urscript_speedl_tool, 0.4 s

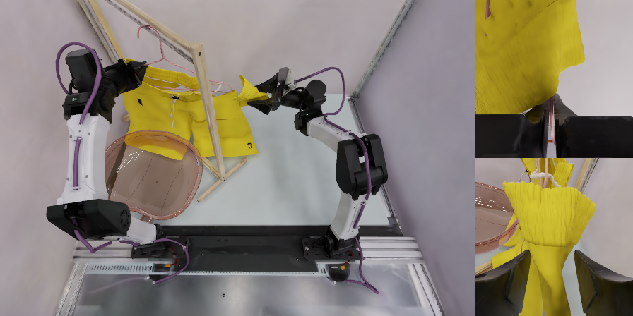R 36 533 565, -97 -17 14, 19 -31 93, 51. L -300 412 574, 7 33 94, -27 -90 33, 3. Camera 852, -3 86 51, 100 3 0

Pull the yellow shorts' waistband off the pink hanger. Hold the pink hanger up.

speedl(in_tool([-0.026, -0.008, -0.009, 0.03, 0.05, -0.22]), a=5) # right
rq_move(220) # right
speedl(in_tool([-0.009, -0.008, 0.002, 0.00, -0.03, -0.09]), a=5) # left
rq_move(255) # left
